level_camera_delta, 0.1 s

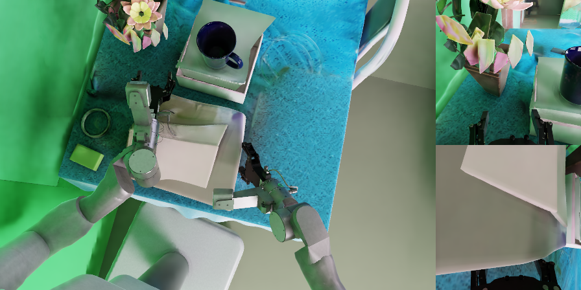R 61 918 130, -36 69 62, 6 -65 76, 70. L -170 830 330, 3 29 96, 100 1 -4, 70. Camera 968, -1 98 18, 100 1 0

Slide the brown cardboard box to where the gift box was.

R487500498500498501500 L500498502501500502501
